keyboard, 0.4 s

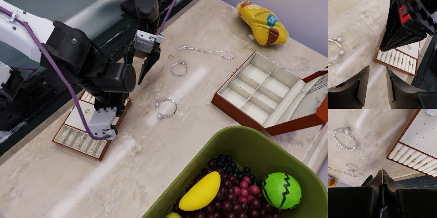R -111 540 312, 25 97 7, -97 24 3, 1. L -88 534 370, -21 41 -89, -93 -36 5, 34. Camera 622, 0 89 45, 100 0 0

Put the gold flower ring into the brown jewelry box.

R> d25 r4 s3 i1 q12 l10 x1 L> d48 r7 s15 k6 e13 l8
